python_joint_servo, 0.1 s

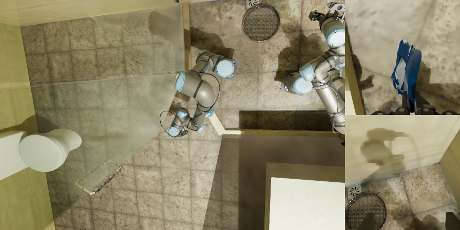R joints -43 -54 -109 -85 71 43, 374 -173 616, 50 2 -87, 0 -100 -2, 88. L joints 78 -111 -113 -48 89 -49, -492 489 210, 1 1 -100, -61 79 0, 9. Camera 22 175 2000, -26 22 -94, 20 -94 -27
right.servo_j([-0.746, -0.935, -1.906, -1.492, 1.235, 0.757])
right.gripper.move(0.088)
left.servo_j([1.370, -1.940, -1.966, -0.843, 1.553, -0.855])
left.gripper.move(0.009)

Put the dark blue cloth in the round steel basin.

left.servo_j([1.336, -1.745, -2.142, -0.853, 1.559, -0.768])
left.gripper.move(0.000)
